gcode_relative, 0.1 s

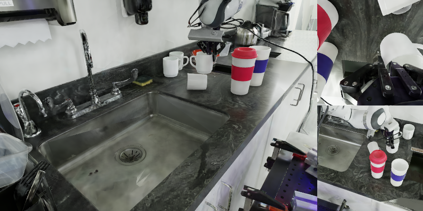R 561 -309 113, 5 -34 -94, 99 15 0, 9. Camera 113 582 384, 59 -66 -46, -76 -65 -4

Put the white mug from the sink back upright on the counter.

G91 G1 X-1.4 Y-0.6 Z-4.2 A0.0 B0.0 C-1.2 S0.0
